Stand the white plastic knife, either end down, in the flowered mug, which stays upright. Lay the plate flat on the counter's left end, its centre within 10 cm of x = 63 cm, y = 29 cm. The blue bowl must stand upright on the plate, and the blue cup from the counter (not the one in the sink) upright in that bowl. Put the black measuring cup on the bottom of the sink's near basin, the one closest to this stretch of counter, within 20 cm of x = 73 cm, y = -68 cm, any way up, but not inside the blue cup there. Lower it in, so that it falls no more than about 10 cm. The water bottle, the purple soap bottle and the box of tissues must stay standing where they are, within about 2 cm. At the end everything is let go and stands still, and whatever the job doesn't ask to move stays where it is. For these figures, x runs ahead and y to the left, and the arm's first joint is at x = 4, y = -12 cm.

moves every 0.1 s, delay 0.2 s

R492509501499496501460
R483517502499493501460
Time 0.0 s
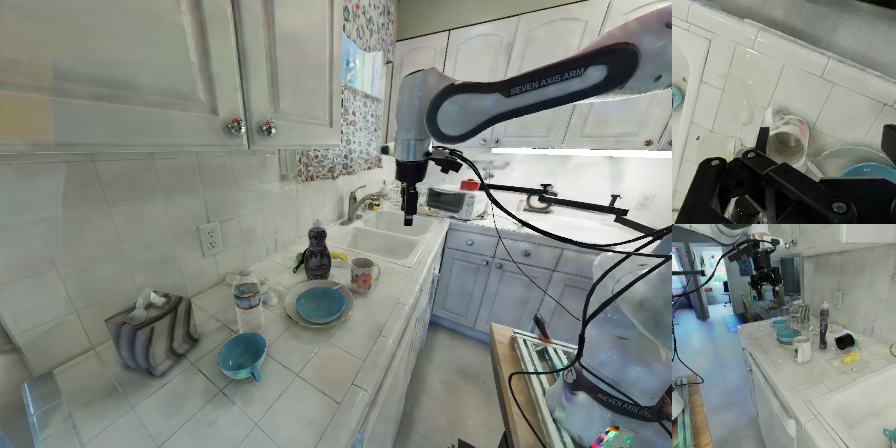C520 R546553400509598517485518403088e643480328

R467532504497487503460
R455544506496482504460
R445555507495477505460
R441560509495475505469
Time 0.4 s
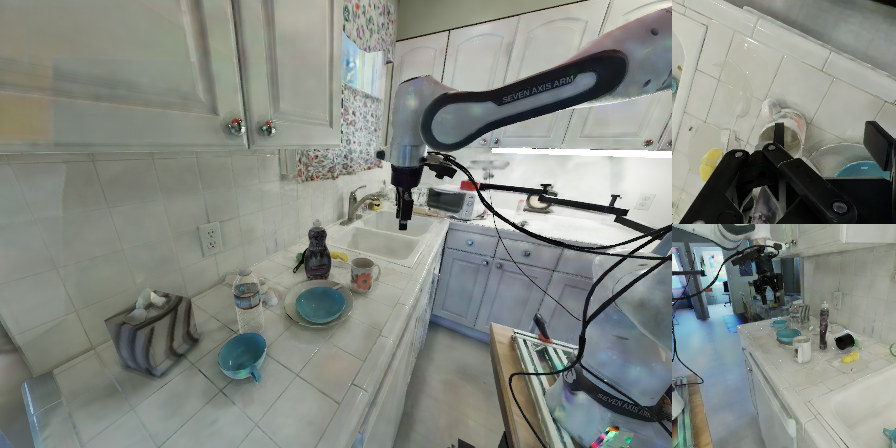C520 R541558400507598517491518402062e640480330

R438562510496474505478
R437562510496474506488
R436560511496474506500
R434558512497473506500
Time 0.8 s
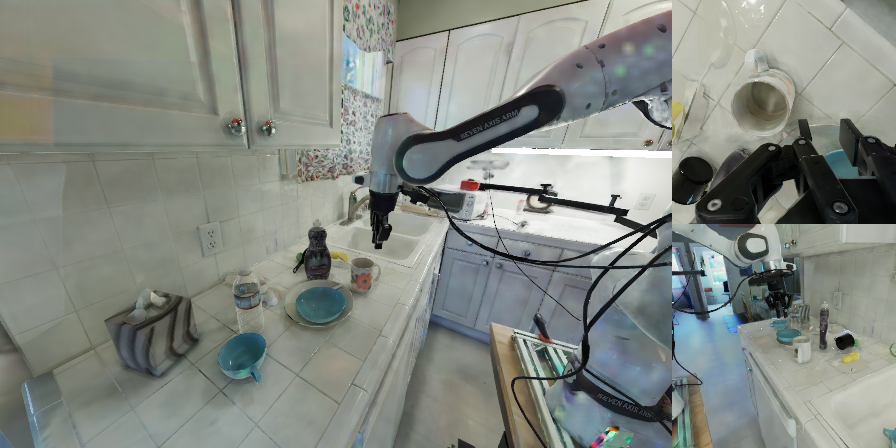C520 R524576402498599514515514402028e627481336

R437552513498475506500
R439548513498477506500
R449538511499481505500
R456529510499485504500
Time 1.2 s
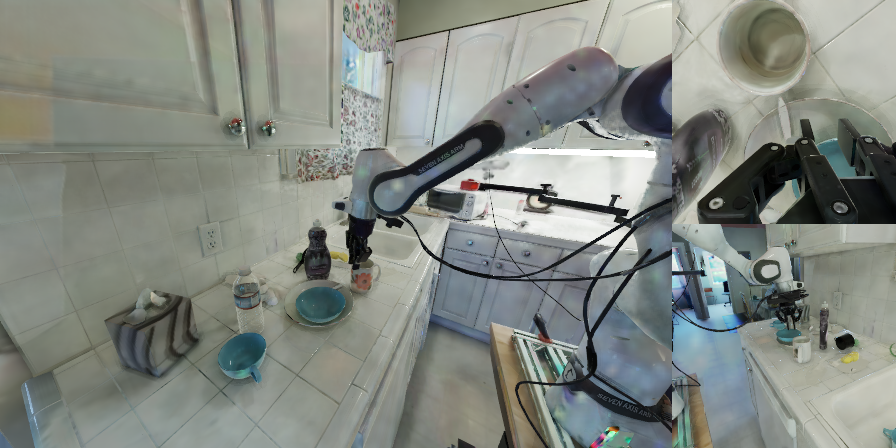C520 R508594404490599509538513408027e612485344

R469515507500490503500
R479505505500494503500
R486498504500496503500
R490495502499497502500
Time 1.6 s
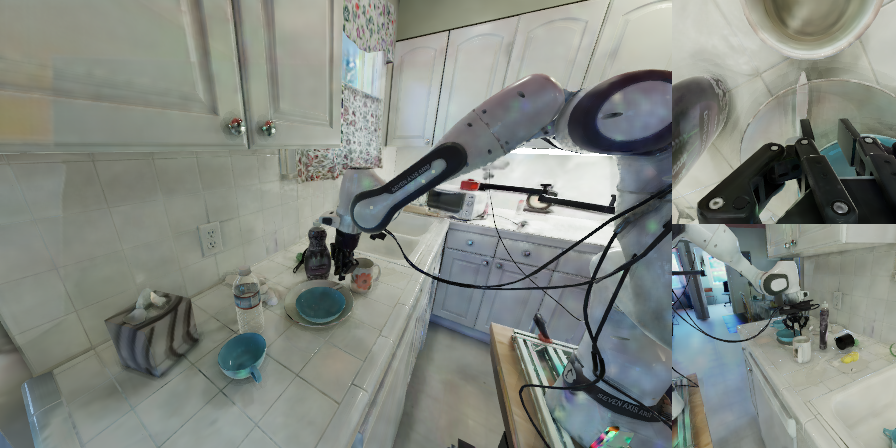C520 R498604406487599507550513414027e602490349

R492495502499498502500
R493496502
R495498501
R497500501
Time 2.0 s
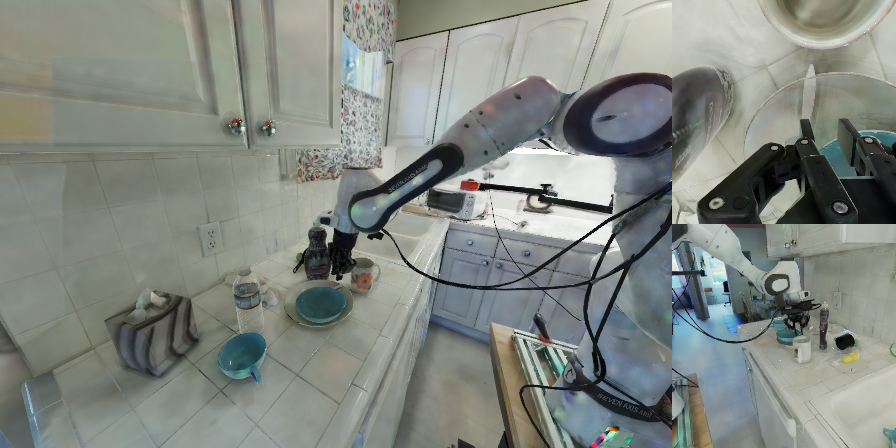C520 R496604406485599507551514415027e601491349

hold
hold
hold
hold
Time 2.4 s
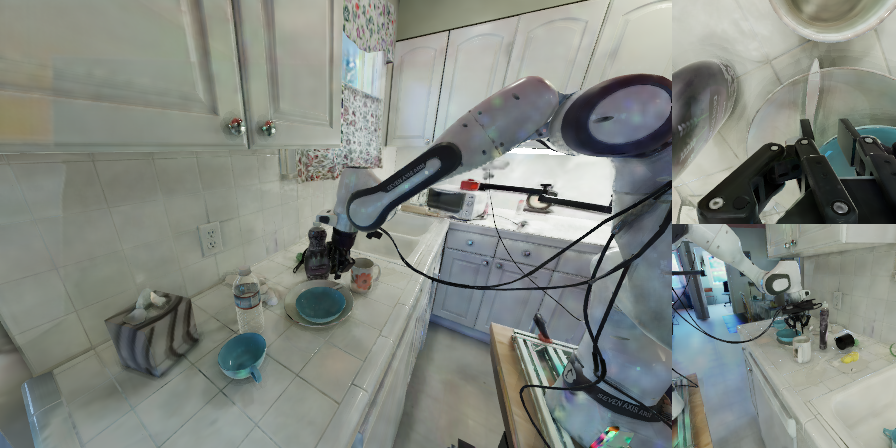C520 R495603406484599506552514416027e600491349

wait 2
R499511501
R498520503
R497526504
R495521504
R494519504
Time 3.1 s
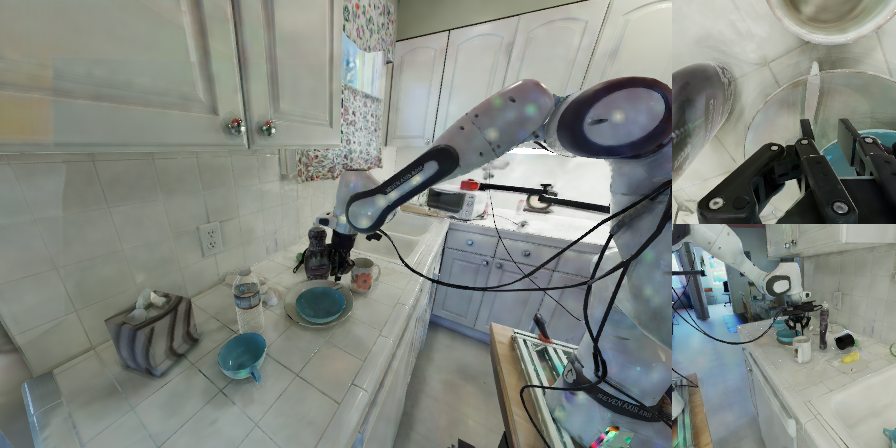C520 R495606406485599506552513416027e599492350

R494515504
R494514503
R495512503
R495511503
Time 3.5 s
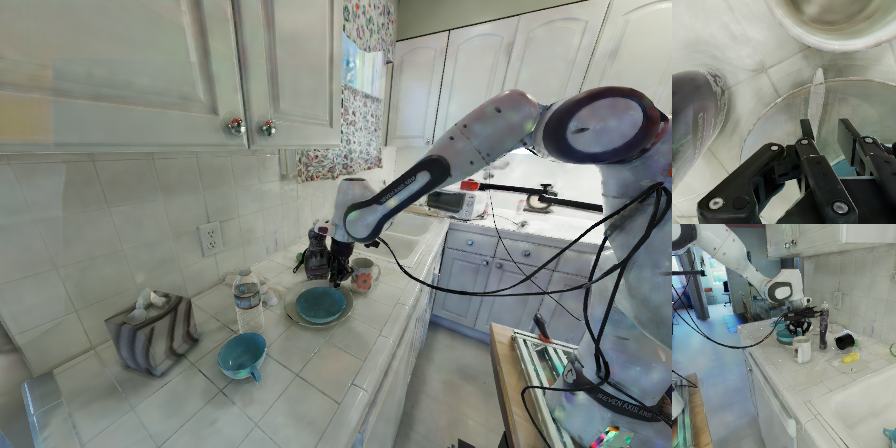C520 R495612407486599505552512416027e596494352

R495510503
R495510503
R495510503
R495508502
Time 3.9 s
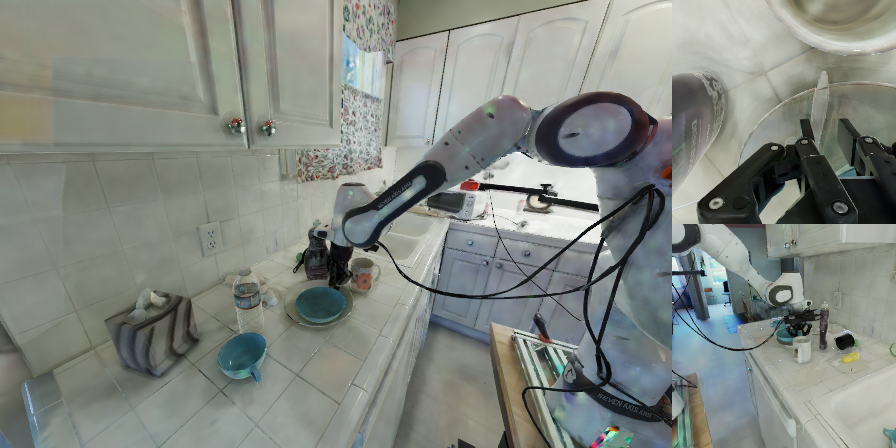C520 R494616407486599505552512416027e594496353

R496505502
R497502502
R497500502
R497500502
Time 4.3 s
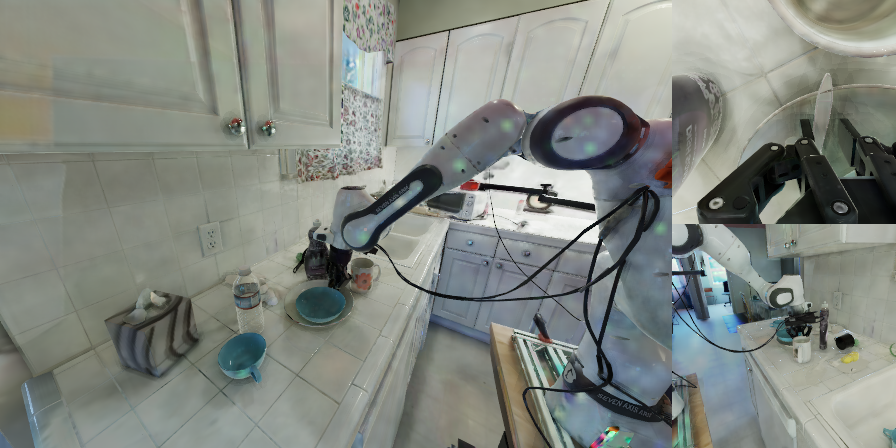C520 R494618408486599505552512416027e593497353

R498500501
hold
hold
hold
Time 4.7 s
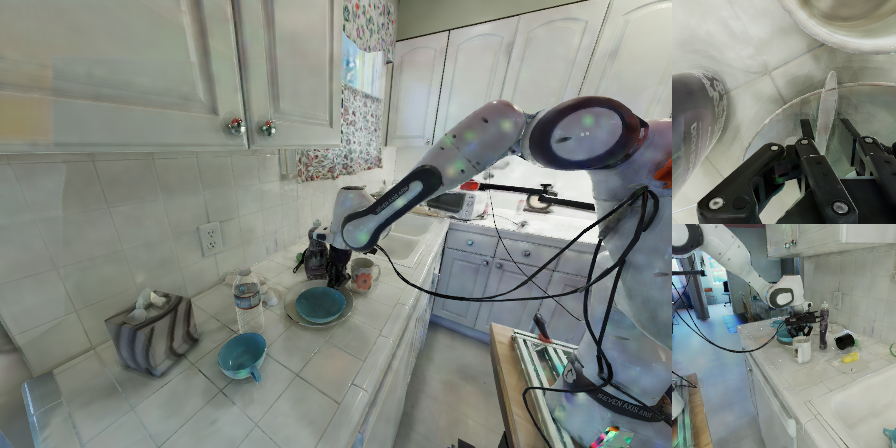C520 R493618408485599506552513416027e593497353

hold
hold
R501500499500500500473
R501500500500500500473
R501500500500500500476
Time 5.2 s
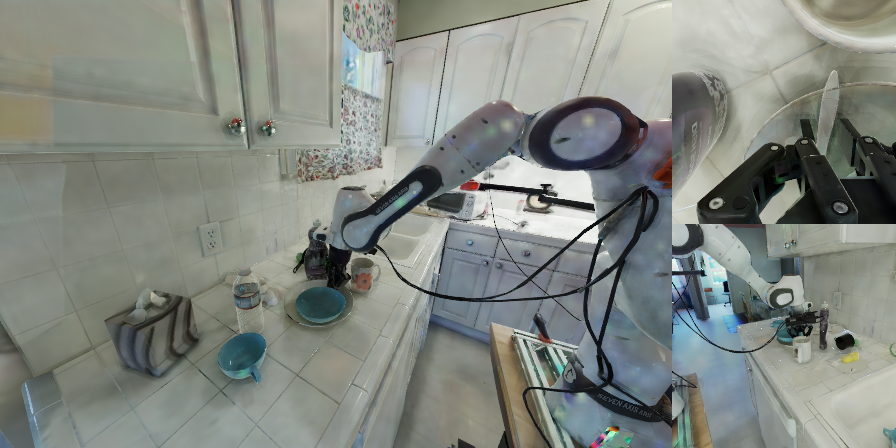C520 R493618408484599506552513416026e593497354

R501499500500500500485
R502488504500500500489
R502477509500500500489
R503462511508494501489
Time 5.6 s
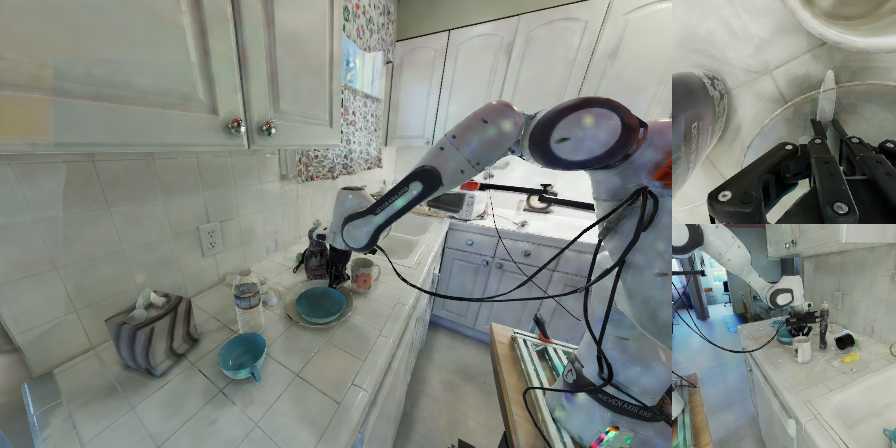C520 R493618408484599506552513416011e593497353

R505449511515487500490
R507446506526479500490
R509449500533474501490
R512456493537471501490
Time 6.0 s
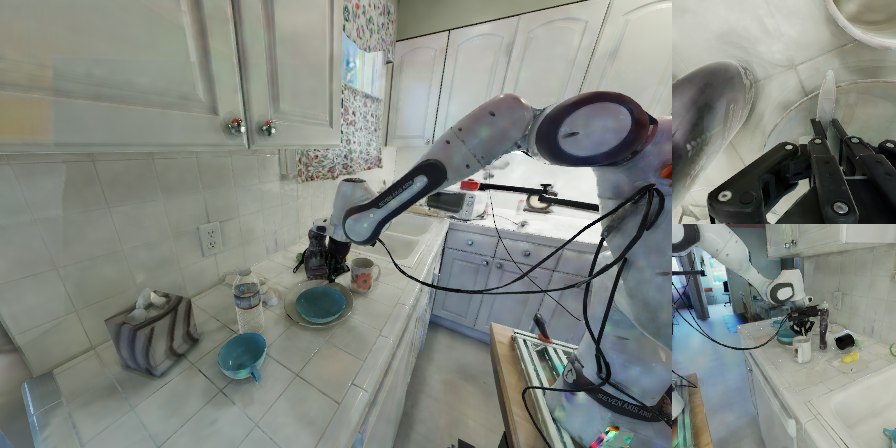C520 R491609413482597513558522422011e596495352

R515462489538470501490
R519463492535473500490
R520470495526480500490
R521466499525481499490
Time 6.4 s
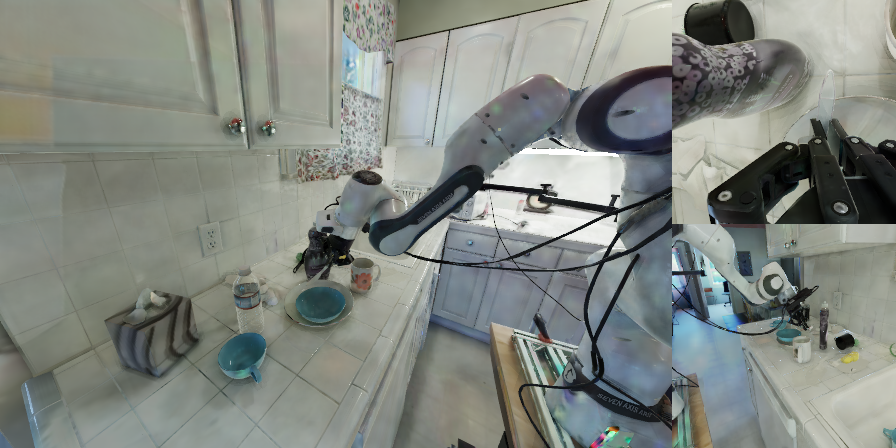C520 R490596414472586542578546458011e603489346

R518472501519487500490
R526460511524486496490
R534449520529484493490
R545441529535484487490
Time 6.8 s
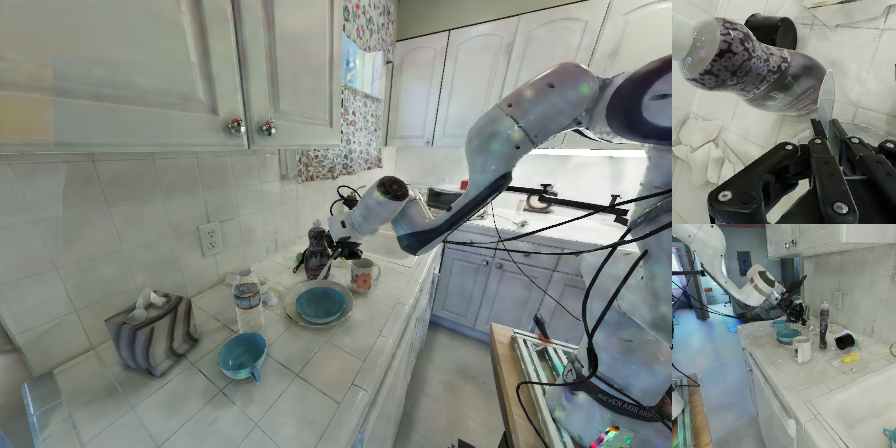C520 R494588414463574557585552489011e611485343

R554437535537487483490
R553452528537489478490
R550467520536489474490
R540485509531491476490
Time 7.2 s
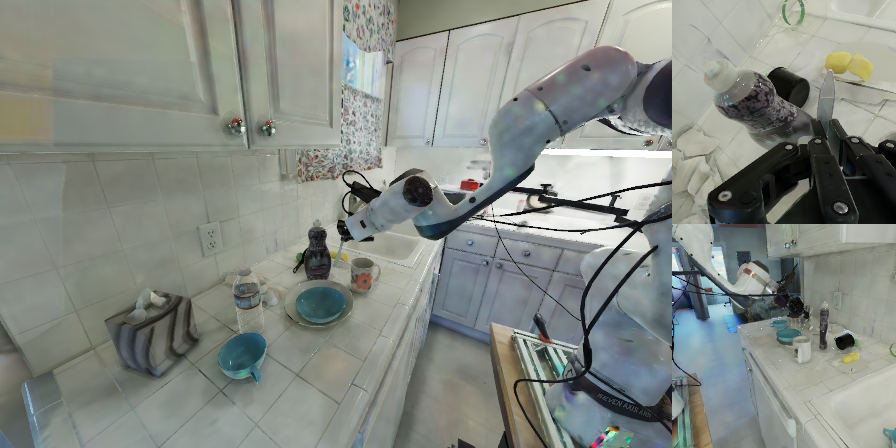C520 R504575423460557572590537521011e620482341

R530496501525493479490
R519497498517496487490
R511493498511498494490
R507489500507500498490
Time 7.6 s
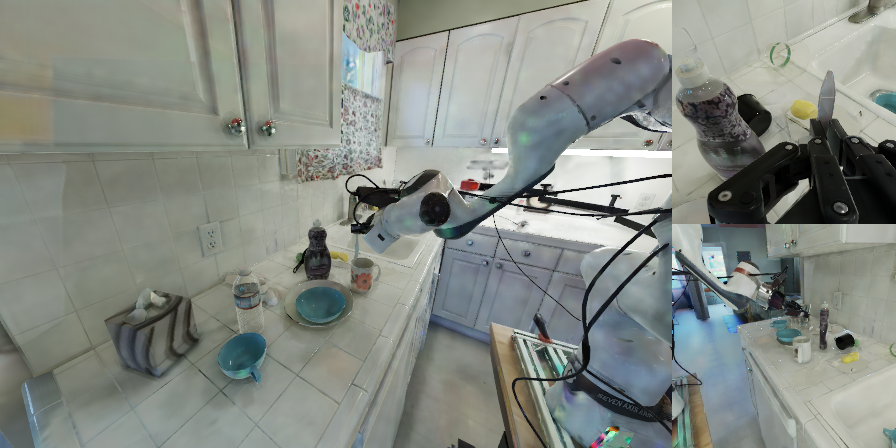C520 R514572427465545582593506537011e627481339

R505486502505500500490
R504486502505501501490
R504487501504501502490
R504489500503500501490
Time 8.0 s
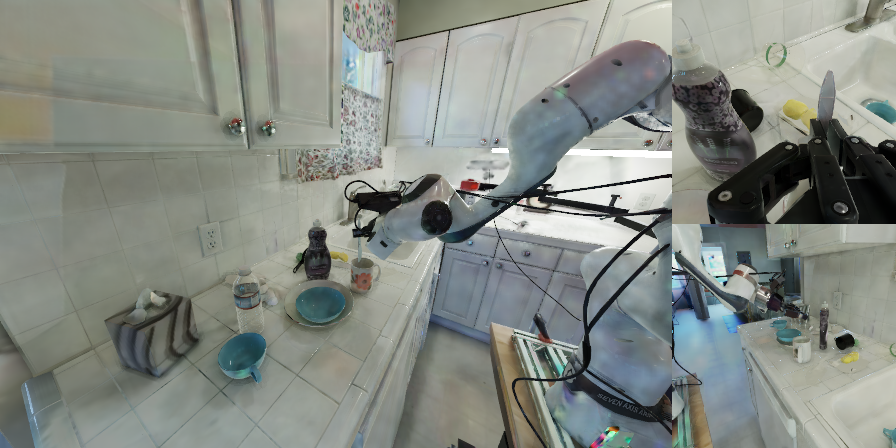C520 R515573427466543584592500538011e627481339

R503493498
R502497499
hold
hold
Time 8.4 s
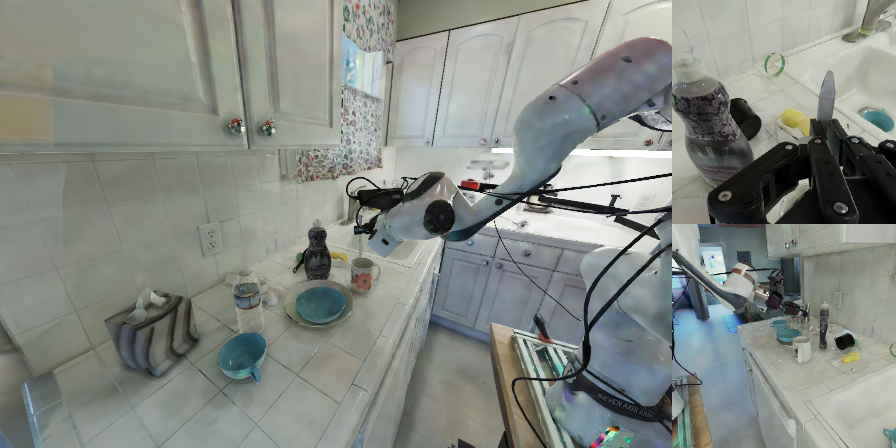C520 R516570427465540585592500538011e629481338

R500502501
R499502502
R499501502
R499501501
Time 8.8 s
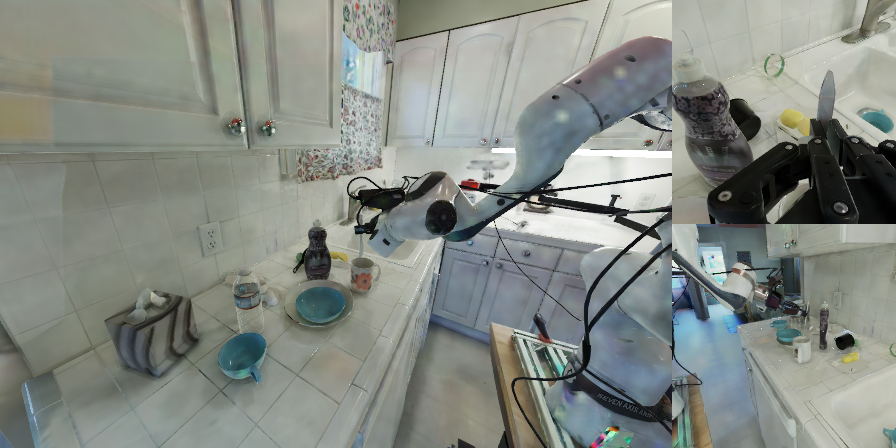C520 R517570427465540585592499538011e630481338

R498501501
R498501500
R498501500
R498501500
R498511501
R498522501
R499539501
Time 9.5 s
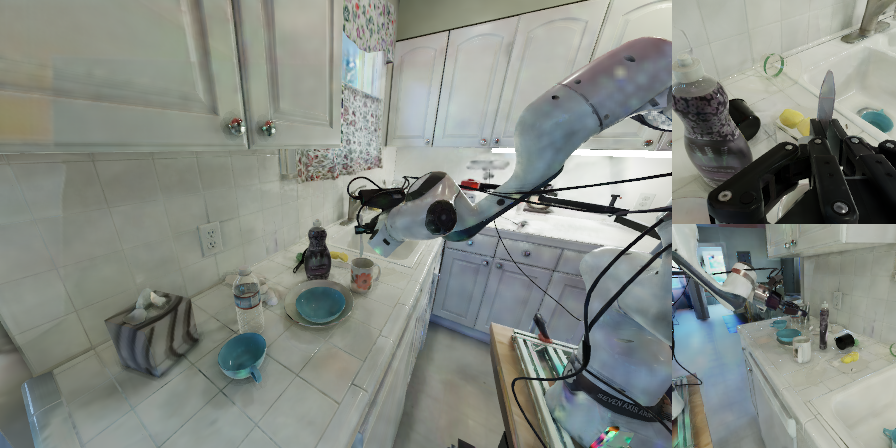C520 R517570427465540585593500538011e629481338

R499551501
R499557501
R499557502
R498548501
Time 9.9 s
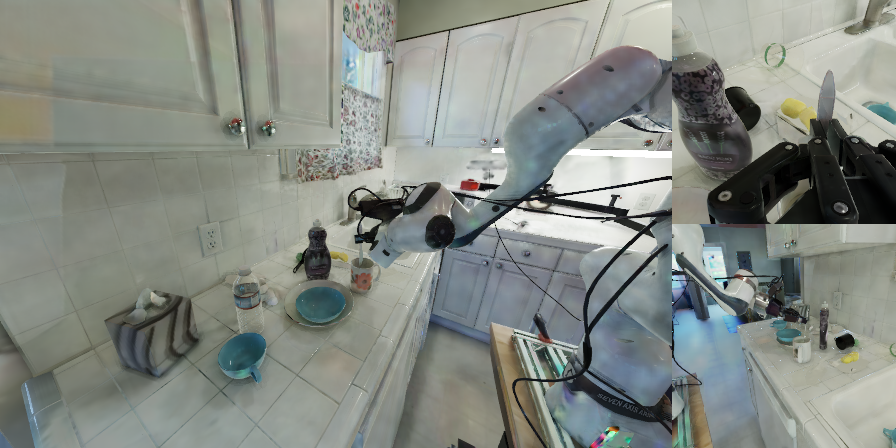C520 R517579427464540585592500539011e624482339

R497539501
R496526501
R495516502
R494507502
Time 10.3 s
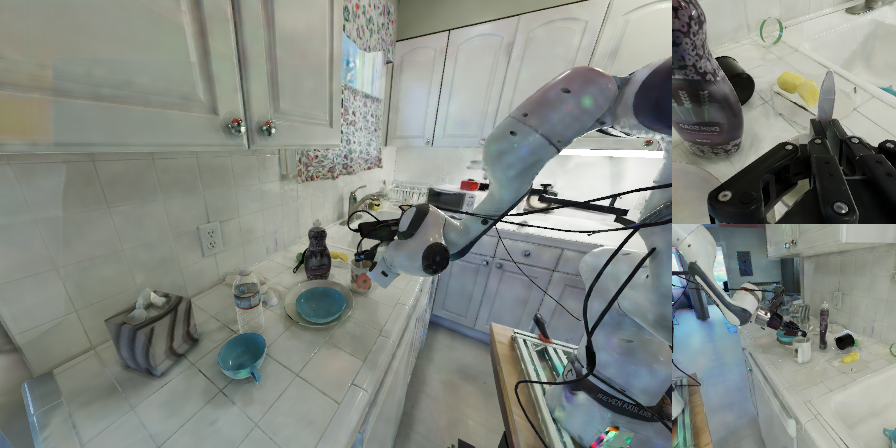C520 R518594426465541585592500538011e615484342

R494502502
R495501502
R495501502
R495501501
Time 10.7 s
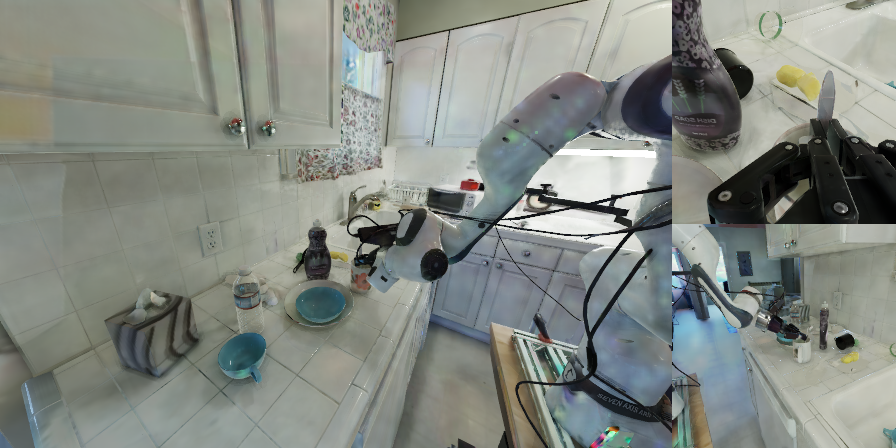C520 R518596427465541585593500538011e612485342

R496501501
R497502501
R499502501
hold
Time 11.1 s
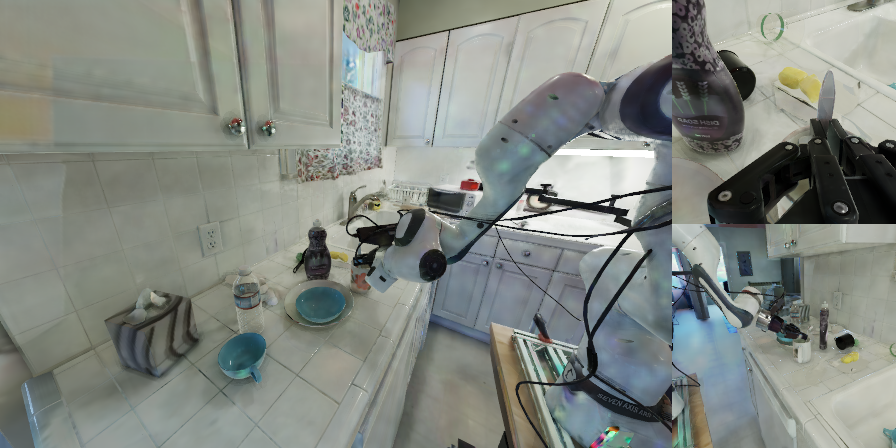C520 R516596427465540585592500538011e612485342

hold
R502499501
R502499501
hold
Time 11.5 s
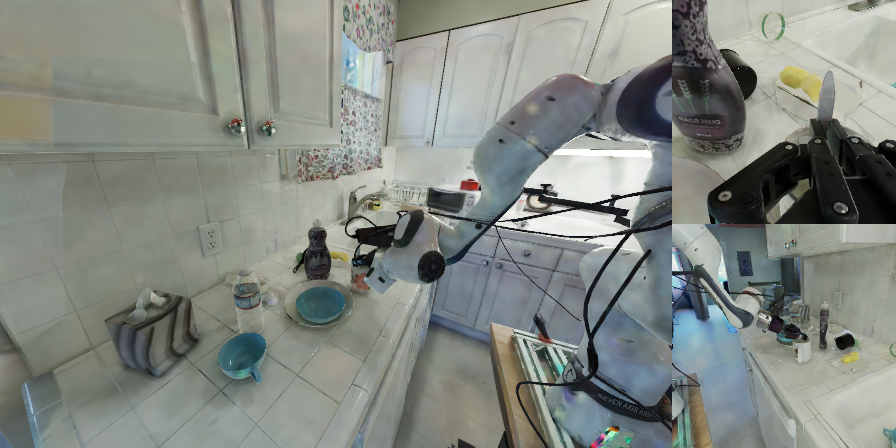C520 R516597427465540585592500538011e611485342

hold
hold
hold
R500499499500500500514
R500499499500500500512
